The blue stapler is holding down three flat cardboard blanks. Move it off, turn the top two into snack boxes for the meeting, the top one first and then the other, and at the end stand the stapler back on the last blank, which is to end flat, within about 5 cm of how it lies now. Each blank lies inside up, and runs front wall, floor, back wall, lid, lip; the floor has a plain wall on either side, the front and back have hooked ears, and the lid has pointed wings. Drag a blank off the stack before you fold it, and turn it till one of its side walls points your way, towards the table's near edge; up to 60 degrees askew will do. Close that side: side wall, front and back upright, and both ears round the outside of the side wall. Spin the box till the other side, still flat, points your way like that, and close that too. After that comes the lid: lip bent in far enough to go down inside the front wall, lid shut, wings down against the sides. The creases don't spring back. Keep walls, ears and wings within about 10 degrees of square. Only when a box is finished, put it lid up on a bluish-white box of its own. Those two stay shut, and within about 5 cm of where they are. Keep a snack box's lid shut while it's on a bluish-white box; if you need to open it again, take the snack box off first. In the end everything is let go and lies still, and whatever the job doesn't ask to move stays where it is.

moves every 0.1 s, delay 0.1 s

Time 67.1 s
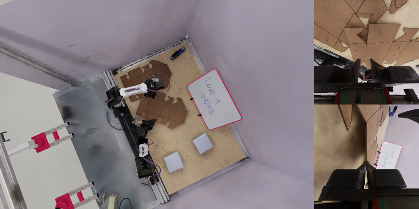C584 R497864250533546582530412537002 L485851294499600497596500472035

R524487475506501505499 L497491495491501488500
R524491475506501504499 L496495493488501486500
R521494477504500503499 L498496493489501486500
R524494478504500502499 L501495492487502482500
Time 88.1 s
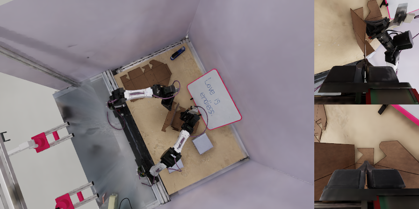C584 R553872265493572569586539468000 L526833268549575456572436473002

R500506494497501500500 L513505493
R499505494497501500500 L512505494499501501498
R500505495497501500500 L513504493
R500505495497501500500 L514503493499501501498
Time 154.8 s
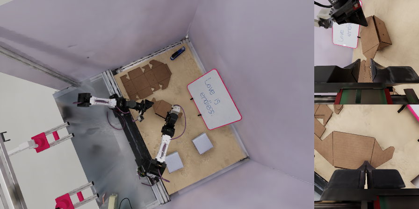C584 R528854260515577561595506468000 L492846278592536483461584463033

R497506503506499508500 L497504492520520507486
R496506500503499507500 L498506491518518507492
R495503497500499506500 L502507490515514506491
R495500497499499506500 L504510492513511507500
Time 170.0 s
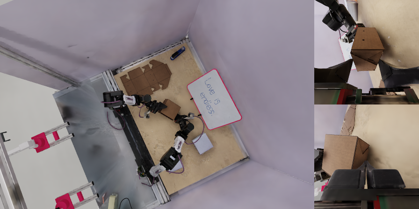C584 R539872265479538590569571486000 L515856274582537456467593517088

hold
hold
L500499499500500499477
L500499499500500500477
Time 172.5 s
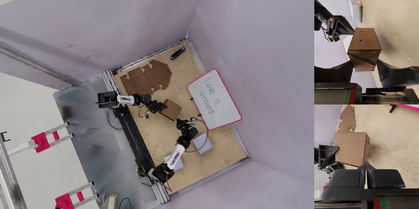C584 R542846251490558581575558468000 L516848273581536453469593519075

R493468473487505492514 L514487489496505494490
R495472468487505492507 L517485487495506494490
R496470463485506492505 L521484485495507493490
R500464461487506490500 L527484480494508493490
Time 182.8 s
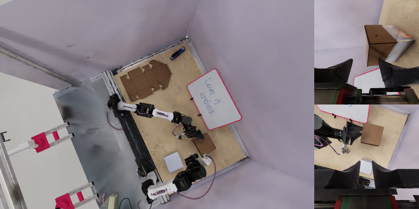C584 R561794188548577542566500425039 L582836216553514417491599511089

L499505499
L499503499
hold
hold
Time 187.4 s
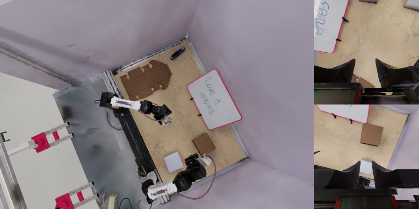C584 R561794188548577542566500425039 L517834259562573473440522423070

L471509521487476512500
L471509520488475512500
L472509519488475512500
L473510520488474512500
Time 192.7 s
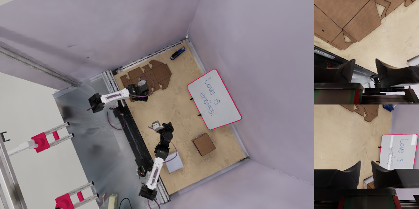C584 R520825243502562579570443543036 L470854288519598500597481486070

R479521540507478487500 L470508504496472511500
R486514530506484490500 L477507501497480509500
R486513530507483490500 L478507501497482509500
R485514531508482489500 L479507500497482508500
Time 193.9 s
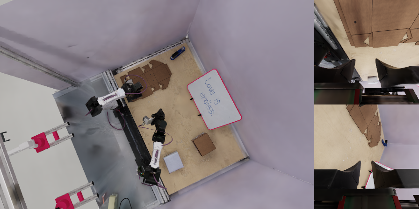C584 R505843268476553581523422558036 L457859291506600501592495539070

R482510535509483491500 L492513499499497504500
R484507536510485491500 L492514498499498504500
R482513536509485492500 L495519499500499503500
R481517535508486492500 L498524501
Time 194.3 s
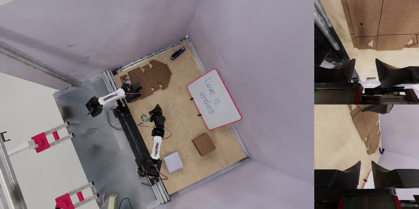C584 R499850277467551579506417556036 L454862291502600499590498543070

R484512531507488494500 L499523501
R484515532506490495500 L499517501
R484516530505492496500 L501508502
R488512527504494498500 L500504502
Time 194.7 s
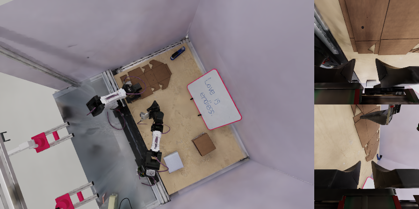C584 R494855284461550577495415552036 L454868290502600499590499544070

R489516523503496499500 L498503500
R492516519 L497503499499500503500
R493514520 L496503499499500504500
R494512517 L496503499499500503500
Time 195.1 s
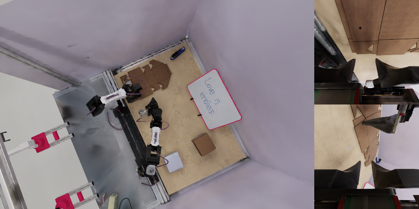C584 R490861291459549577490414549036 L455868291503600500590498544070

R495511514 L497502499
R498509512 L498500499
R500508512
R500509511
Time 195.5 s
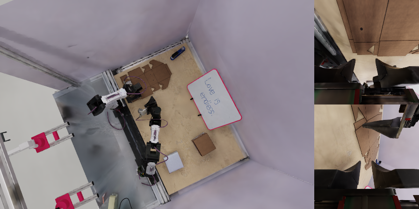C584 R488864294457548577490413548036 L454869291501600499590499544070

R500510511
R500511510
R500510510
R502508508
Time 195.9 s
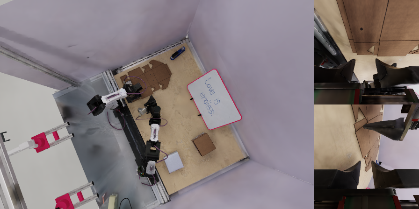C584 R487866296457547577489413548036 L454869291501600499590499544070

R502505506
R503503506
R503503505
R503503505
R503503505
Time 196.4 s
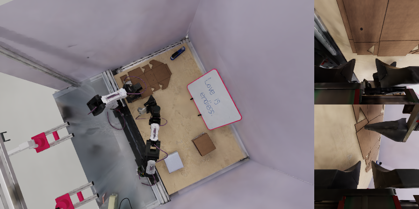C584 R487867297457547577489413548036 L454869291501600499590499544070

R503504504
R502504502
R501503500
hold
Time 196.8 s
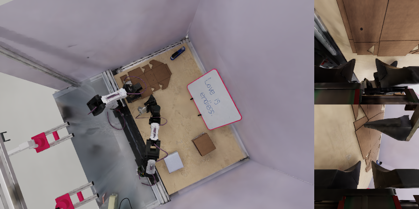C584 R487867298458548577490413548036 L454869291501600499590499544070

hold
hold
R499500501 L499506501
R499501503 L498511502500499499500
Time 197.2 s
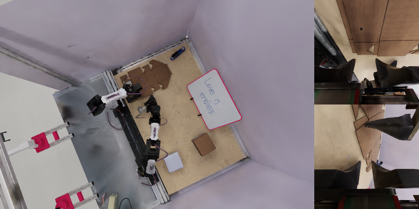C584 R488868298458548577491413549036 L454869291501600499590499544070

R499502503 L498511502
R499504503 L500509504
R498506503 L504506505
R498506504 L504504504
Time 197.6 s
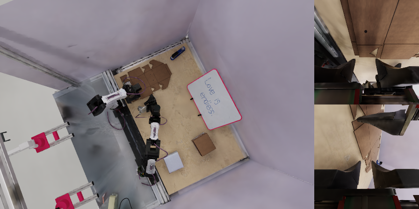C584 R487868299458547578491413548036 L452872291500600499589500546070

R498506504 L503503503
R498505503499499500500 L502502502
R499505502 L501502502
R499504501 L501502502
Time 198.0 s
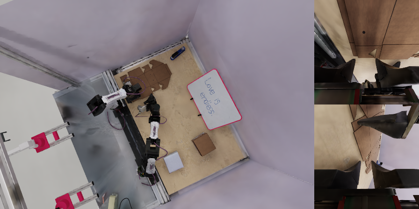C584 R487869301458547578491413548036 L453872291501600500589499546070

R499504499 L501503501
R499505497 L501506501
R499505497 L501508500
R499505497 L501507500
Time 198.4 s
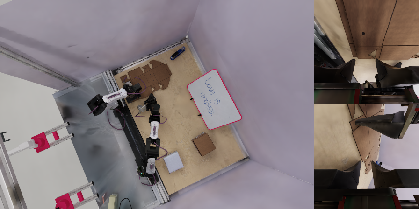C584 R487868301458547578491412547036 L453873291501600499589499546070

R499505497 L501505501
R499505498 L502502501
R499504498 L502502501
R499502499 L502502501
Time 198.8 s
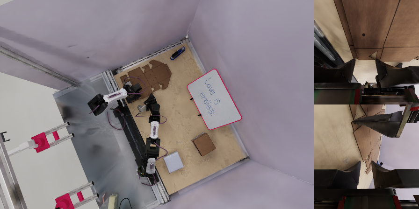C584 R487869301458547577491413548036 L453874291501600499589500545070

L502502501
L502502501
L502502501501500500492
L502502501501500500492
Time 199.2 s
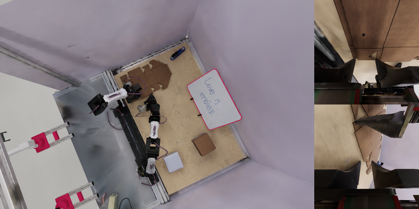C584 R487870301458548577491413549035 L453874291501600499589500545069

L501502501500500500494
L499502500
L499502500
L499502500
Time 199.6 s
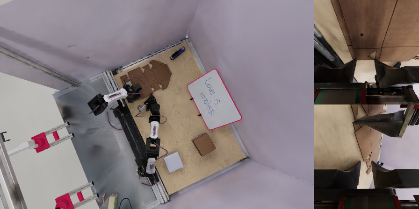C584 R487870301458548577491413549035 L453874291502600499589499545063

L499502500500500501495
L499502500500500501495
L499502500
L498502500
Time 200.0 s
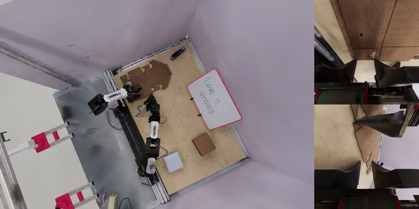C584 R487870301458548577491413549035 L454874291502600499589498545060

L498502500
L498502500
L498502500501500501493
L498502500501500501493
L498502500500500501494
L498502500500500501504
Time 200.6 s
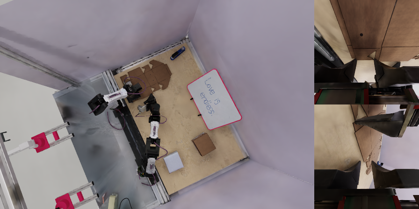C584 R487870301458548577490413549035 L454874291502600499589498545060

L498502500
L498502500
L498502500
L498502500
L498502500
L498502500
L498502500
L498502500
L498502500
R500498500 L499498500
R499497500 L499494500499500502500
R499496500 L500489500498500502500
R499496500 L500483500497500503500
R499496500 L502477501497500504500
R500495500 L502472501497500504500
R500496500 L501477500498500503500
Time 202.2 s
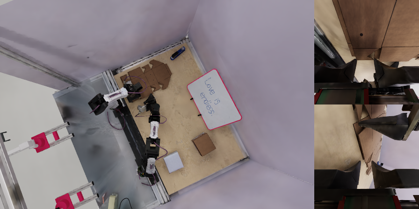C584 R486870301457548577490413549035 L454872292500600498589501545060

R500496500 L498484499498500503500
R499495504 L497490498498500502500
R497495507 L498491498
R492495517 L500491499
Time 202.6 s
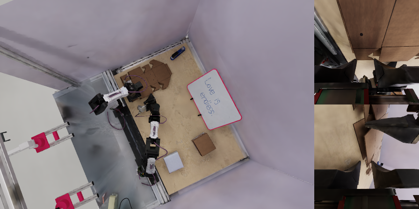C584 R486870301457548577490413549035 L454869292498600496589503545060

R489496526 L501491500
R491501525 L501493500
R494509518498502500500 L501495500
R499512508496503500500 L500498499
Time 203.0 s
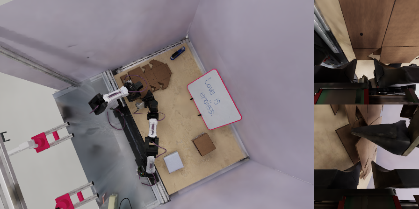C584 R482865308456545577489412545035 L454867292497600496589504545060

R503510504497503500500
R506505501499503502485 L502497500500500499514
R506501499502503503485 L502496501501500499507
R507497497505503504478 L502487501501500499510
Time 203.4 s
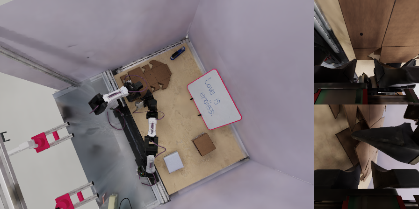C584 R480867309456547576488413547031 L454867292497600495589505545061

R507493495508503506488 L501479500
R507488496509502506482 L500466500
R508479499510502506489 L498459499
R507478501508502505493 L495470497
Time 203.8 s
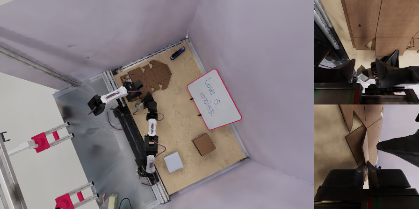C584 R480869307455542578491410543004 L456859293500600497589501545071

R507489497503502504500 L487485498499500501483
R508486500503502503500 L480499500500500500483
R510485499503503504500 L470503509503500496469
R512485497503503504499 L463506515505502492481
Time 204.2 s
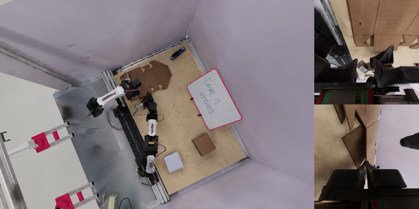C584 R479868307454540579492409541002 L454852295503600499588498547052

R513484497503503504499 L467508512504503493487
R515483496502504504499 L468509513505506492480
R517483496502505504499 L469510515505509491481
R518482496502505504499 L472510515505508491486
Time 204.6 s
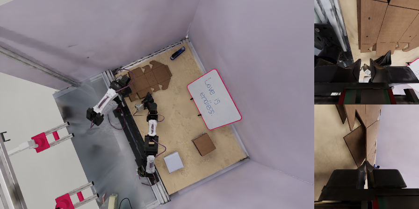C584 R480868306454539580493409540002 L443852300511599505585488551024

R518482497502505504499 L476510518506510492482
R519481497503505504499 L482510518506513492482
R517482498503505503499 L489520517505512493490
R515482499503504503499 L493528516504509495500
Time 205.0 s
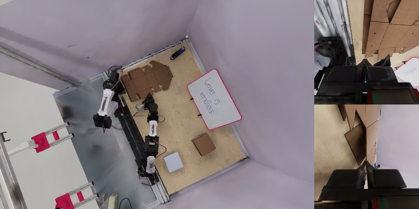C584 R482868304454538580495409541002 L434853305518598510584479551000

R513482501503504503499 L500531511502509497500
R513482501503504503499 L502527512503507498500
R513482501503504502499 L502523513504504498500
R513482501503504502499 L502521512504502499500
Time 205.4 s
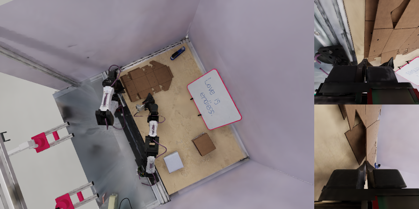C584 R482868304455538581496409541002 L432860307521598507586479546000

R511483502503503502499 L502519510504501499500
R508484503503502501499 L502518508503501499500
R503488503503501500499 L502517507
R499493502 L502517506
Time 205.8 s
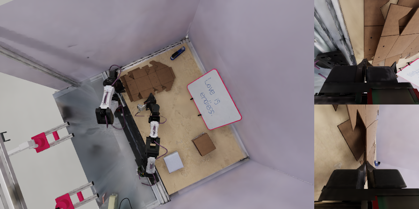C584 R486865304456537582499409541002 L432863309521597509587478545000

R498497502 L502517505
R498499501 L502515504
L502512503
L502509503
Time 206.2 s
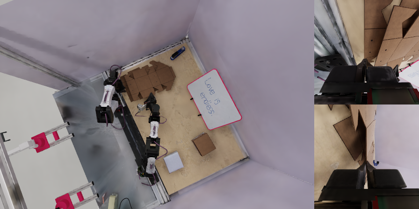C584 R486864304457535583499408539002 L432866310521597509587477545000

L502508502
L502508501
L502506500
L502503500
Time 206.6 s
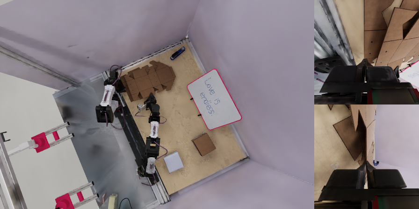C584 R486864304457535583499408539002 L432868310521597509587477544000

hold
hold
hold
hold
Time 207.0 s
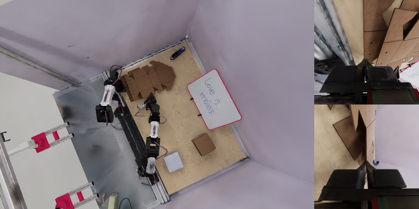C584 R486863305457535583499408539002 L433868310522597510586476544000

hold
L504508501
L509515503
L509521504
L506522506
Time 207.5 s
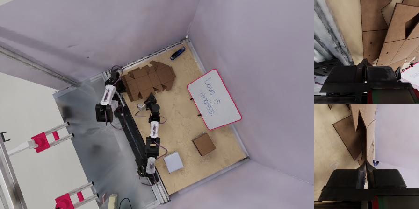C584 R486863305457535583499408539002 L434871309522597508588476542000

R499500498 L502514509502495500500
R499500495500502500499 L501507510503495500500
R500499481500508501499 L500505509503496500500
R500498467499514502499 L500505509503496500500
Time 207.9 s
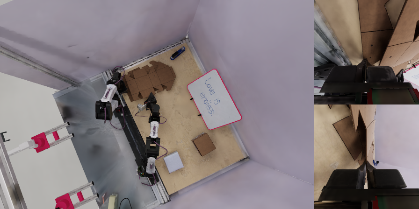C584 R486863305457535583499408538002 L435874309522597506588477541000

R500494457500518503499 L500505509503496500500
R500488458502520503499 L500505509503496500500
R502486470504517503499 L500505509503496500500
R508489470504519504499 L500505509503496500500
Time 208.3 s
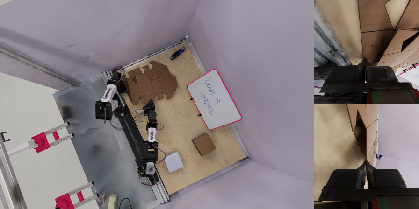C584 R486865290470539587503409541002 L435874309522597506588477541000

R511492467503520504499 L500505509503496500500
R511496464502520504499 L500505510503496500500
R510494462502519504499 L500505510503496500500
R511493462503520504499 L500505509503496500500
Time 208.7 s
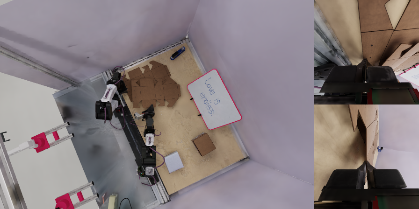C584 R488863279484538591510409540002 L435874309522597506588477541000

R513495459503520504499 L500505510503496500500
R516496458503519505499 L500505509503496500500
R517496458503519505499 L500505509503496500500
R518496461502517505499 L500505509503496500500
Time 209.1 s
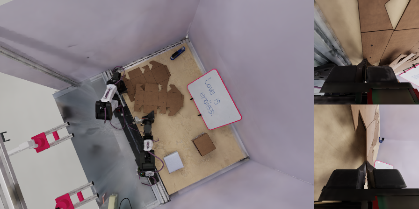C584 R491863266498537593517409537002 L435874309522597506588477541000

R520496461502516504499 L500505509503496500500
R521497461502514505499 L500505509503496500500
R521499464502512504499 L500505509503496500500
R525500464501511504499 L500503510503496500500
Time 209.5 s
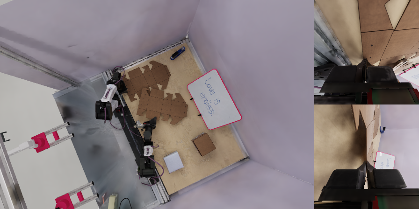C584 R497861254510537592523409534002 L435874309522597506588477541000

R528500465501511504499 L501500510503496500500
R529501467501510504499 L501499510503496500500
R528501468500509504499 L502484511503496500500
R526503469500507505499 L504469511503496500500
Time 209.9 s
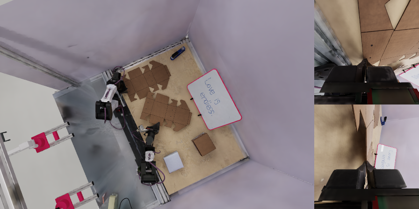C584 R504860243517537591527409532002 L435874309522597507588477542000

R520504474500505505499 L504465511503496500500
R518506476499504505499 L508465507502498499514
R516507478498502505499 L511473498498498499507
R512507483498501504499 L521479487495502496508
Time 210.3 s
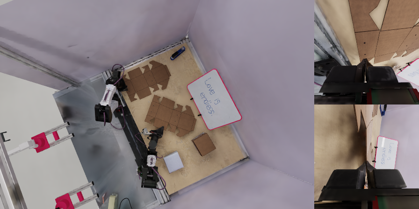C584 R512859236523536590531409528002 L437866312523597512588474540005

R507509488498500504499 L530479483495505493500
R499512494496498503499 L538479480496508489508
R496515495496498503499 L541479480496509487506
R497515495496499503499 L537481484496507488505
